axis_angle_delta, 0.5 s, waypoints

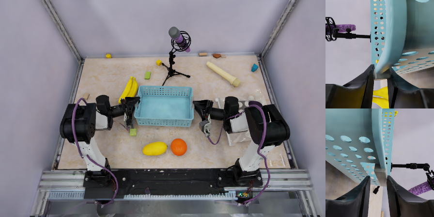R 343 -124 88, 30 94 -18, 25 11 96, 24. L 375 169 88, 35 -93 -15, -24 6 -97, 20. Camera -159 13 964, 48 3 -87, 0 -100 -3

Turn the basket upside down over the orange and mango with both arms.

right position: 0.4 1.1 0.5; rotation: -0.28 -0.94 0.19 2.1; gripper: 1.1
left position: 0.0 -0.1 0.2; rotation: -0.08 -0.77 -0.63 1.2; gripper: 1.4
